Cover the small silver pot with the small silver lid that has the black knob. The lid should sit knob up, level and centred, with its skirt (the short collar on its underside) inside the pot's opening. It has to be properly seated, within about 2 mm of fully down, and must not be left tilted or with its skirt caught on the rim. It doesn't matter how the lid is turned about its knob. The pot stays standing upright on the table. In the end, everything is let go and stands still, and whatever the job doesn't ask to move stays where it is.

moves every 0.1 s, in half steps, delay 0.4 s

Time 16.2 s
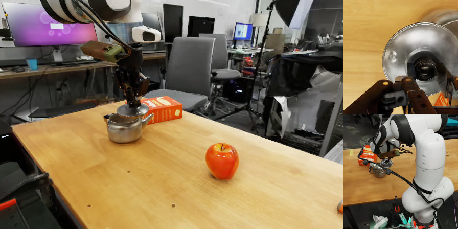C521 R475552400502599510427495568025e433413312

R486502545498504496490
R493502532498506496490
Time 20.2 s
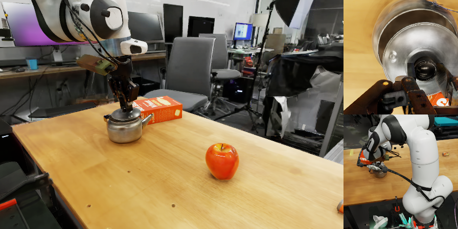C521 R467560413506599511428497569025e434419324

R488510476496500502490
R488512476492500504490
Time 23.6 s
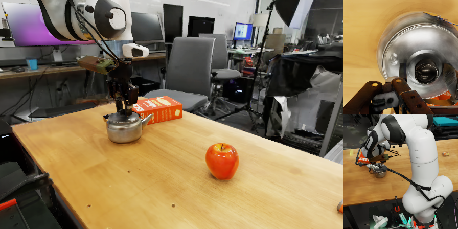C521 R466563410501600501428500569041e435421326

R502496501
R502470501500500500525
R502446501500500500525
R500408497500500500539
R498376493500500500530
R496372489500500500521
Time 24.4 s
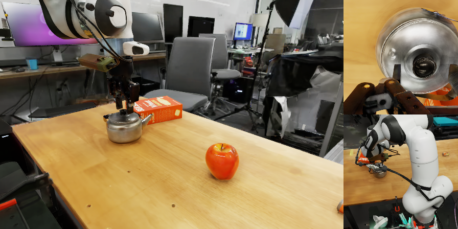C521 R466561412502600502428500569057e435420325

R493456482
R494484485
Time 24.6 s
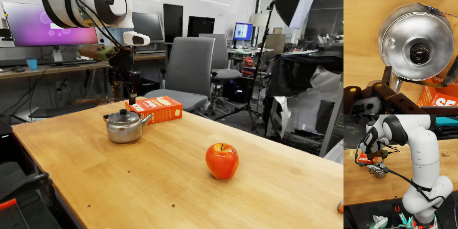C521 R466553413502600502428500570075e433418321

R495496486
R496498489
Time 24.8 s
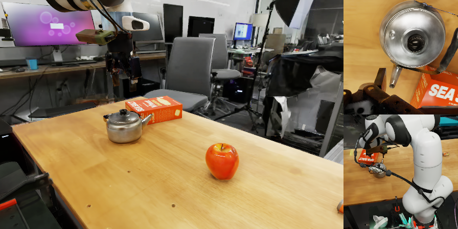C521 R466544413502600502428500570082e432415317

R499498492
R499496494
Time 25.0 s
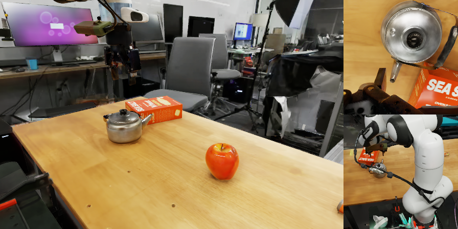C521 R466540412502600502428500570082e431414314

R499496494
R500496497
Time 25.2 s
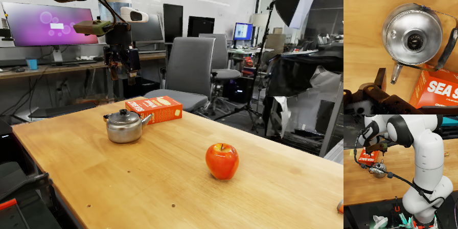C521 R466540412502600501428500569082e431414314

R501496498
hold
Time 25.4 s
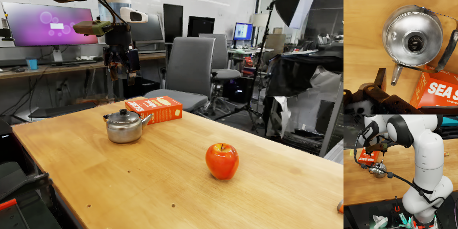C521 R466541411502600501428501569082e430414314

hold
hold
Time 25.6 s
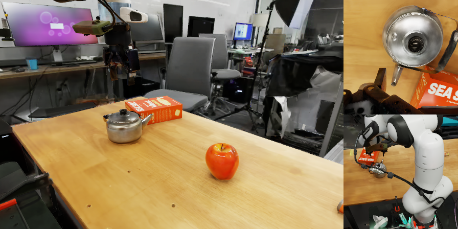C521 R466540411502600501428501569082e430413314

hold
hold
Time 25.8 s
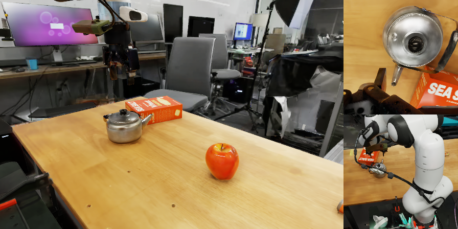C521 R466540411502600501428501569082e430413313

hold
hold
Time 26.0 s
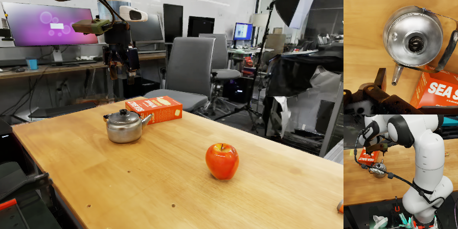C521 R466540411502600501428500569082e430413313

hold
hold
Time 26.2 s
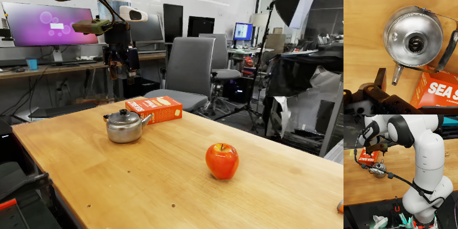C521 R466540411502600501428500569082e430413313

hold
hold
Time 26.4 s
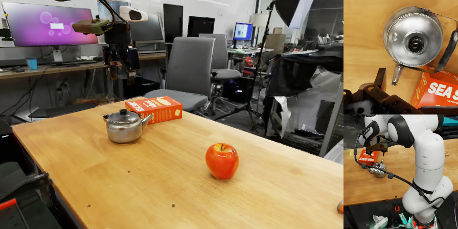C521 R466540411502600501428500569082e430413313

hold
hold
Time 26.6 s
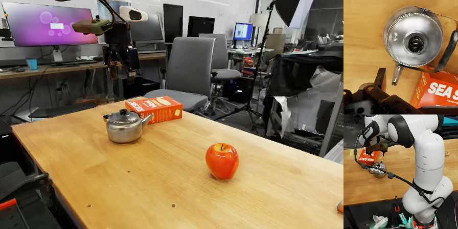C521 R466540411502600501428501569082e430413313

hold
hold
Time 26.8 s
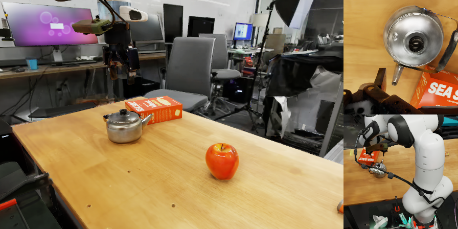C521 R466540411502600501428501569082e430413313

done
